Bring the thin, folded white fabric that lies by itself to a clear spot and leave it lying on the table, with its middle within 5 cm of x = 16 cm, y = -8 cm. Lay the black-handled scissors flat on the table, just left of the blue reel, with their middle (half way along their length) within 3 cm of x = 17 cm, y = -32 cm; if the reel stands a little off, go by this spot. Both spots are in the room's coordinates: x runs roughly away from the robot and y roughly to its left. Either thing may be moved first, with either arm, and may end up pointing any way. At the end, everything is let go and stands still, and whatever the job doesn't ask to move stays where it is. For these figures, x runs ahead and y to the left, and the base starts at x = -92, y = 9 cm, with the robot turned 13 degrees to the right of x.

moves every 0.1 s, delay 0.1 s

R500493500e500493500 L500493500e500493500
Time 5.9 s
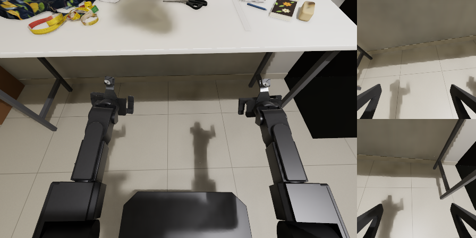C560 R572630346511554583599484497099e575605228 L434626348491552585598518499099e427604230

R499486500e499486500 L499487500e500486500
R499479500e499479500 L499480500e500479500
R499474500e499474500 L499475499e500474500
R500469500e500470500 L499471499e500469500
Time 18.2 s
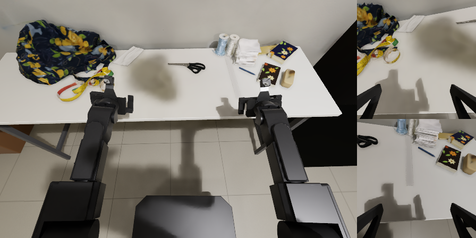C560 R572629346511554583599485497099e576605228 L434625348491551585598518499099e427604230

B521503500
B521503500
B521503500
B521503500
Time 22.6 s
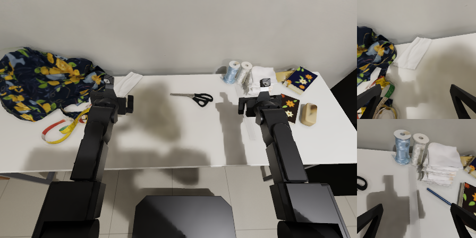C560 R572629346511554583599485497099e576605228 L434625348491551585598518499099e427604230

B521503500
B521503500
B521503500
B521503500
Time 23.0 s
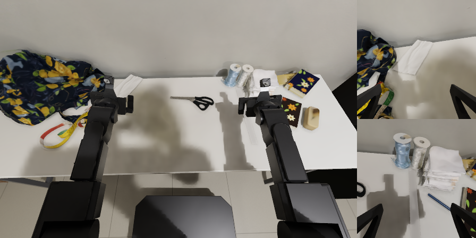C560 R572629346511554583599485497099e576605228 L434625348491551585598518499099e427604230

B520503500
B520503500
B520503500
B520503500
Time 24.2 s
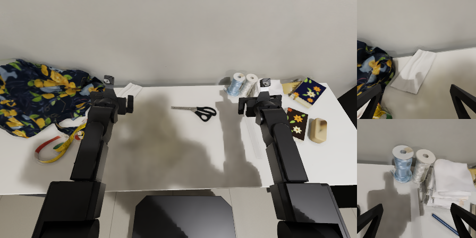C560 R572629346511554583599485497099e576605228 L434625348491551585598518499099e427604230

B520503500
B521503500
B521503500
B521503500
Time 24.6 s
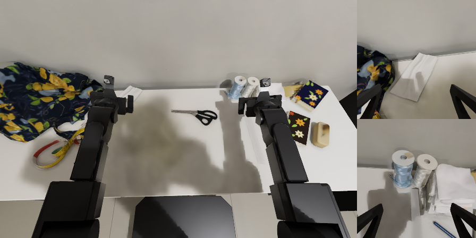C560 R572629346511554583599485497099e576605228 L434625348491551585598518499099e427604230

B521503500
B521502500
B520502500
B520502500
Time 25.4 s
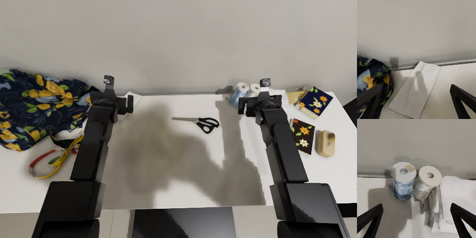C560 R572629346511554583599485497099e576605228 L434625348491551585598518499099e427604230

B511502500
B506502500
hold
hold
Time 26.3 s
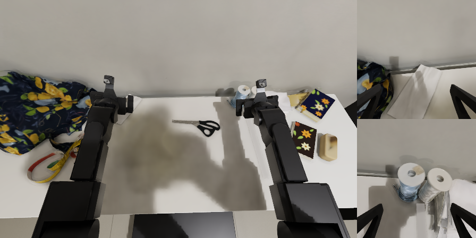C560 R568631345506559581599484504099e576605229 L434625348491551585598518499099e427604230

R487502491491486493500
R485501492491486493500
R482501492491485494500
R483498495492485494500
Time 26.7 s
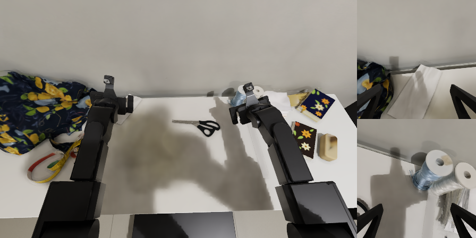C560 R561635339496571570594478527099e581603230 L434625348491551585598518499099e427604230

R485498495492486494500
R484499494492485494500
R483500493491485494500
R485501493491486494500
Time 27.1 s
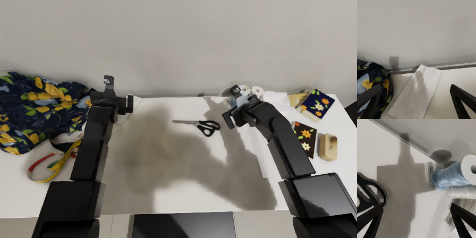C560 R552637336488581558584477550099e585601235 L434625348491551585598518499099e427604230

R485502494491486494500
R485504493490486494500
R486506492490486494500
R487507492490486494500
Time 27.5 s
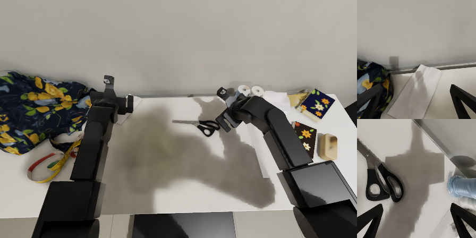C560 R543638332484589544569479569099e586599242 L434625348491551585598518499099e427604230

R487507492489486494500
R487508492489486493500
R486509493490486494500
R483511492489486495500
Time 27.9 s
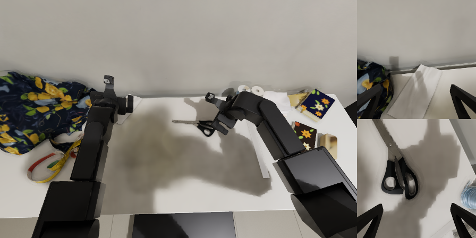C560 R538640328485595527552484584099e586596250 L434625348491551585598518499099e427604230

R483514492489486494500
R481515494489486495500
R488510496492492497500
R494511498494495498500
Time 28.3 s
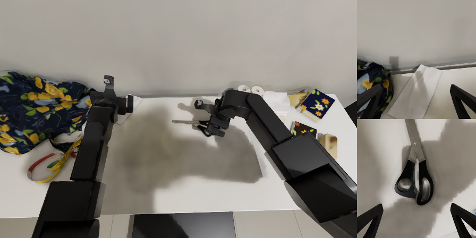C560 R532645325489599511534493594099e583594258 L434625348491551585598518499099e427604230

R495513496494493498500e501489517
R494513497494493498500e499488520
R500509499496495497500
R504508500497499498500
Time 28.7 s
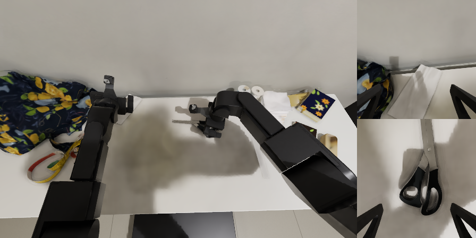C560 R530650325492600503525499597099e582591264 L434625348491551585598518499099e427604230

R502509499
R500508499
R500506500
R499505501
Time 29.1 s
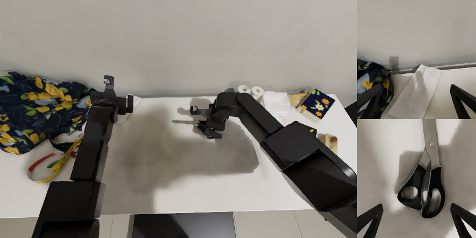C560 R530653324492600502525501597099e582591265 L434625348491551585598518499099e427604230

R499505501
R499503501
Re502496505
R498499501e502496504
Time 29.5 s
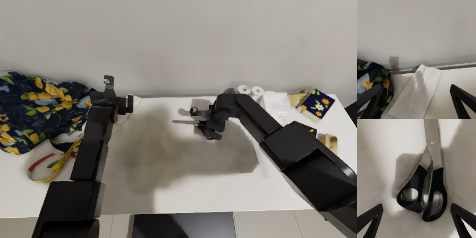C560 R530654324492600501525501597099e581590265 L434625348491551585598518499099e427604230

hold
R502499501
R502499501
R502499501
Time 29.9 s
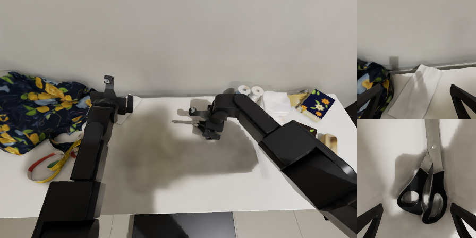C560 R529654324492600502524500597099e581590266 L434625348491551585598518499099e427604230

hold
hold
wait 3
R502501501
R503503502
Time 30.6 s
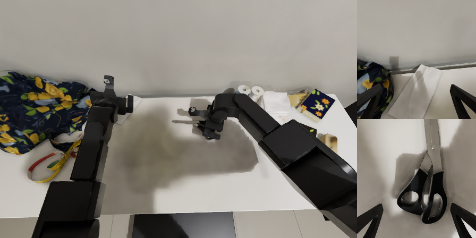C560 R529654324492600501524501597099e581590267 L434625348491551585598518499099e427604230

R505505503
R505506504
R506505503
R505505502
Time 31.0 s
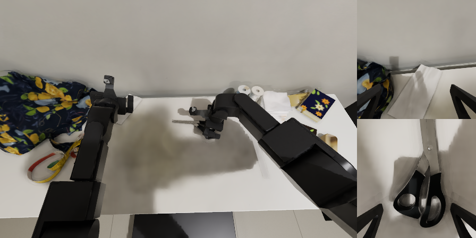C560 R529656325490600501525501597099e581589268 L434625348491551585598518499099e427604230

R504507502501500499500
R503506501
R503506500
R502507500
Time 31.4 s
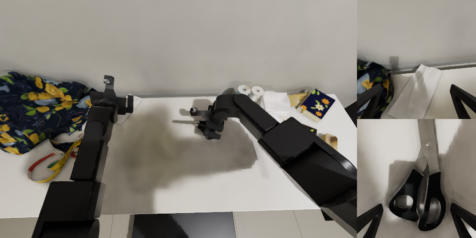C560 R530658326490600502525501597099e581589268 L434625348491551585598518499099e427604230

R502506500
R500500500500500500500
R500500500
hold
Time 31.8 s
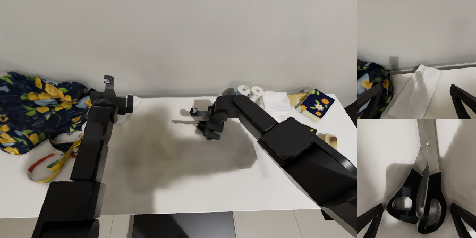C560 R530659326490599502525501597099e581589269 L434625348491551585598518499099e427604230

hold
R501500500500500500494
R501500500500500500494
R500501500500500500488
R500500499500500500488
R501501499500500499488
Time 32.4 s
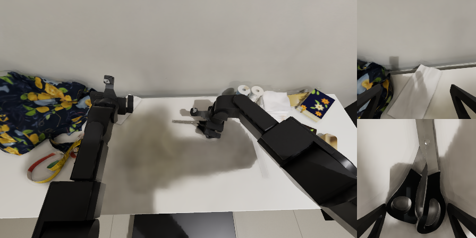C560 R531659326490599502525501597082e581588269 L434625348491551585598518499099e427604230

R500500499500500500488
R500500500500500500488
R500500500500500500494
R501500500500500500494
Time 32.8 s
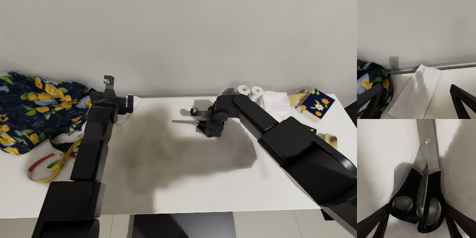C560 R531659326490599502525501597079e581588269 L434625348491551585598518499099e427604230

R501500500500500500494
R501500500500500499504
R500500500
hold
R501496499
R503493499
R503488500500504501500
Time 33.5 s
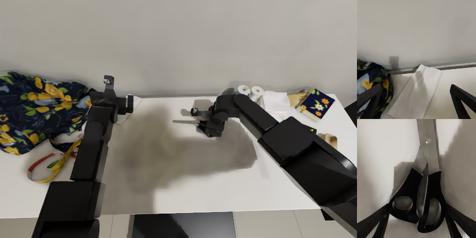C560 R532659326492600502525500597079e581589268 L434625348491551585598518499099e427604230

R503485500501508503500
R506484502502514503500
R511485502501518502500
R512488502501518502500
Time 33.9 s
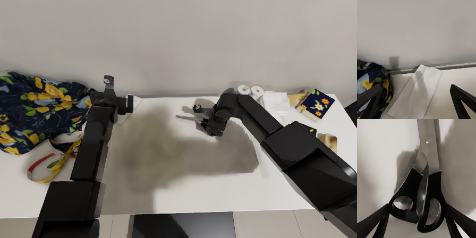C560 R534655326493600502540501592079e582591264 L434625348491551585598518499099e427604230

R512490502502518502500
R514493501502518502500
R514494501501518503500
R515494502501519502500e508502489
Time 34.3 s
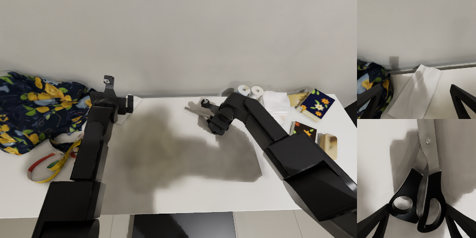C560 R541654326494600504565500576079e583594257 L434625348491551585598518499099e427604230

R514493503502519502500e508501490
R515494502502517501500
R514496500501517501500
R513495501501518501500
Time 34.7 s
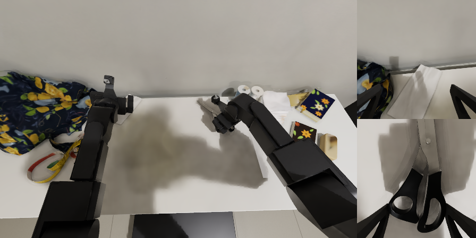C560 R547654326496600506584500554079e584596253 L434625348491551585598518499099e427604230

R511494503502518502500
R509495503502518502500
R506496502502517502500
R497496501501509502500e500500499
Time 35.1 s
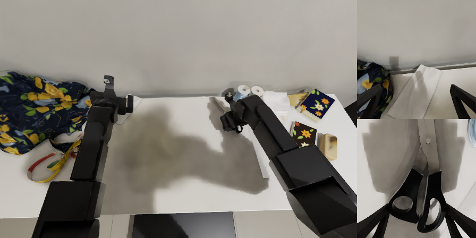C560 R555654327499600508596499530079e584597250 L434625348491551585598518499099e427604230

R496498502501504502500e504497502
R498501502502501502500
R506501504502502501500
R506500502
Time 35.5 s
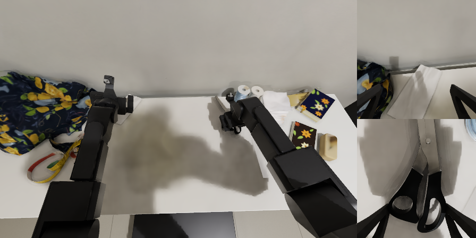C560 R554655327498600509597500526079e583598249 L434625348491551585598518499099e427604230

R504502501
R504504502
R503503501
R502502501
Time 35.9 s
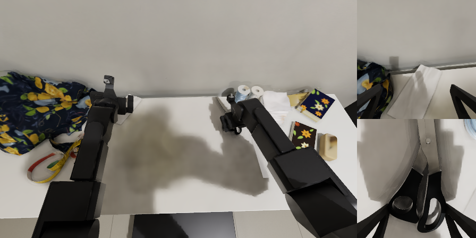C560 R555657327498600509597500525079e584598249 L434625348491551585598518499099e427604230

R501500502e508494506
R501499502e508494506
R504497503
R503496505
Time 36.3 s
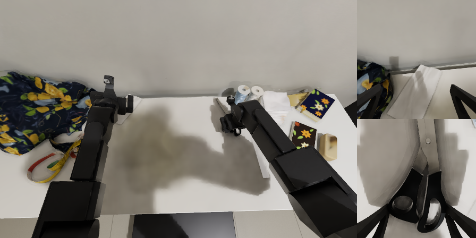C560 R555659326497600508597501525079e585597250 L434625348491551585598518499099e427604230

R502496504
R502496504
R501496503
R500497502
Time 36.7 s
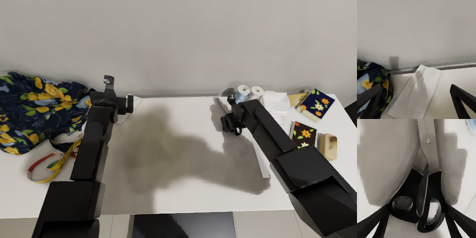C560 R556658327498600509597500525079e585597250 L434625348491551585598518499099e427604230

R499498502
hold
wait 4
R500499500500501500516 L499505501496502499460
R500499500500501500516 L497511503492503499460
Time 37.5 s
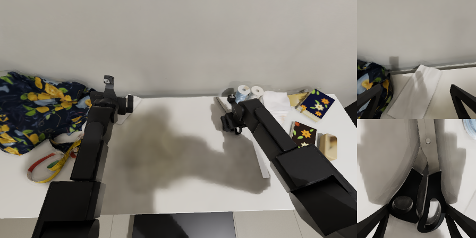C560 R555658327497600509597500524080e585596250 L435626348492552585598517498092e426604231

R500493499500500500512 L491518506489504499460
R500487499 L487518511487506498476
R500478499506500501500 L486520511486506499491
R500473498511500503500 L486522510486505499500
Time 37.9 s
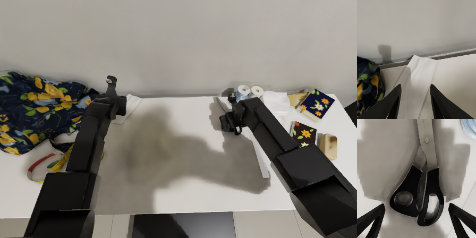C560 R555655328498600510597500524094e586596249 L434634350501566575598513488041e423602236

R500473490515500504500e519501470 L489524507485506498500
R501476485516501504500e519501465 L489525506485506499500
R502484487509499502500 L490515504490503500500
R497487488508499502500 L493513503491503500500
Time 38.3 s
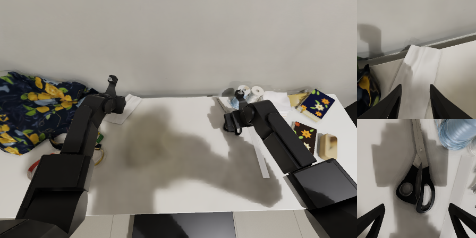C560 R556645325493596529597500524094e592597240 L431643352508580560597506478040e419598246

R498486491510500503500 L497514502491504499500
R501486487510501502500 L494513504491503500500
R504492488506501501500 L492508503494502500500
R504492492505501501500 L494507501496502500500
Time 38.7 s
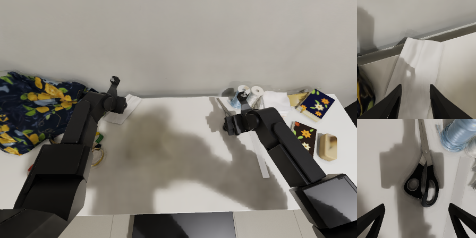C560 R554641322489591540597501525094e594597233 L431648353513585551596502473040e417596251

R504491494505501501500 L495507500496502500500
R504493492505501500500 L495507501496502500500
R503494492505501500500 L495505503497501500500
R504496494503501500500 L494502503
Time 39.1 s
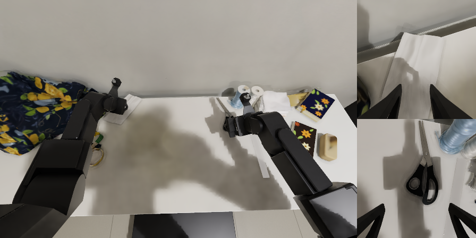C560 R554639321487588546597501525094e595597229 L431651352515587547596500471040e417595253

R505498496 L495502501
R506499498 L496503501
R505499498 L496501502
R505499498 L496500502
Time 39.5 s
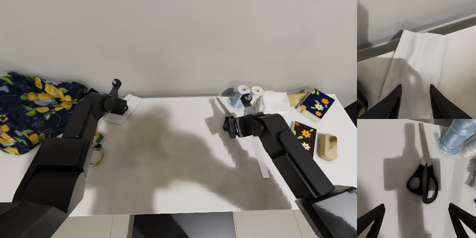C560 R554638320487587547597501524094e595597227 L431653352515588545596499471040e417594254

R503500498 L496497503
R502500498 L496497503
L496496502
L496497502
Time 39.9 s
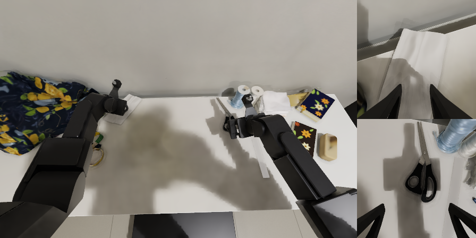C560 R555638320488587547597501524094e595597226 L431654352515588545596499471040e417594255

L496497502
L497497502
hold
hold
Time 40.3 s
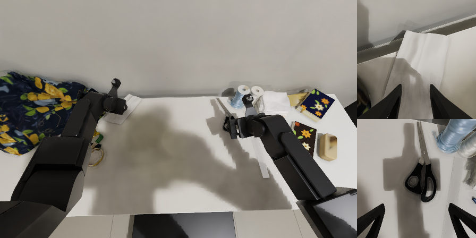C560 R555638320488587547597501524094e595597226 L430653353514588546596500471040e416594255

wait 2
L499501500
L499503501
L497505502
L497505503
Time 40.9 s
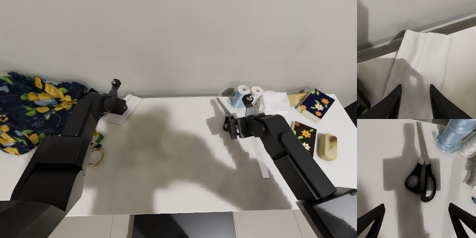C560 R555638320488587547597501524094e595597226 L430654353515588546596499471040e416593256

L497506501
L498507500
L499508500
L499508500
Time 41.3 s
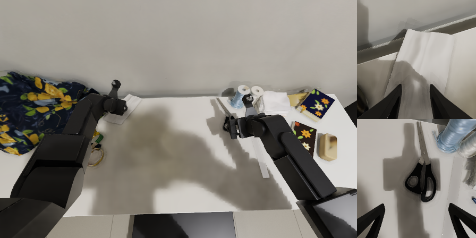C560 R555638320488587547597501524094e595597226 L429656354515588546596499471040e416593257

L500506500
L501506499
L501506498
L500500500500500500500
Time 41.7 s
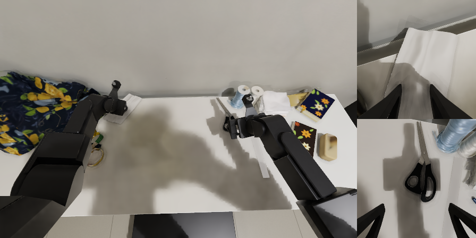C560 R555638320488587547597501524094e595597226 L429657355515587547596499471040e416592258

L500500500
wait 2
L501504499
L503508499
L512508494
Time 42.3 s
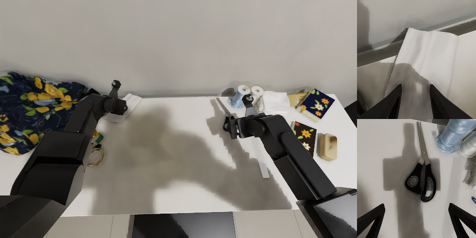C560 R555638320488587547597501524094e595597226 L429657356515587548596499471040e416592258

L523508489
L538506485
L549507482
L543506485499502498500
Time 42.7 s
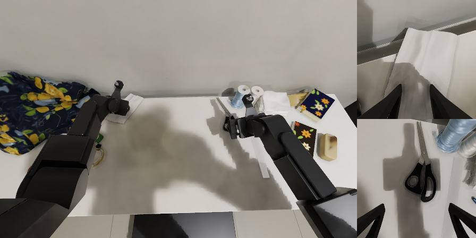C560 R555638320488587547597501524094e595597226 L436657354513587548596501473040e420595256

L541506484
L540506482
L539506483
L543506483499503499500
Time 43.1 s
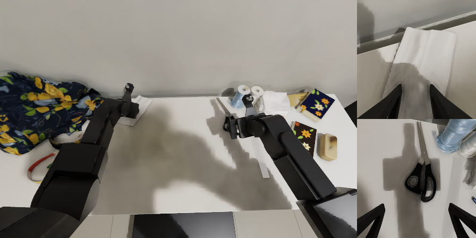C560 R555638320488587547597501524094e595597226 L445657350513587548596500473040e425599252

L542506482
L539506483
L542506482499502498500
L541506481
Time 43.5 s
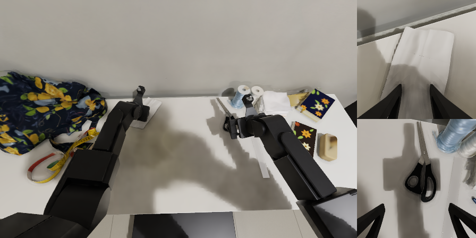C560 R555638320488587547597501524094e595597226 L457657347513586549596501472040e432602248

L539506481
L542507480498502498500
L541506480
L538506481498501498500
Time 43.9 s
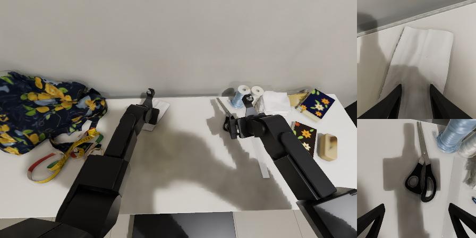C560 R555638320488587547597501524094e595597226 L468657343512586550596502473040e438604245

L541506480498502498500
L540506479
L536506480497501499500
L540507479497502498500
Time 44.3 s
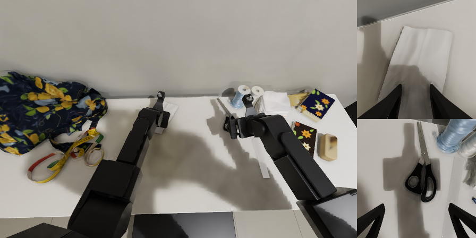C560 R555638320488587547597501524094e595597226 L480657339514586549596501472040e445605243

L540506480e515502494
L536506480e510501495
L537506480497502498500
L535507480497500498500
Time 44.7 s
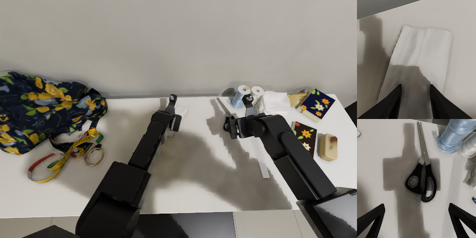C560 R555638320488587547597501524094e595597226 L489657336513586549596501472040e449606243

L533506481498501498500
L527507483498502499500e507500497
L513505488e497499501
L506503491
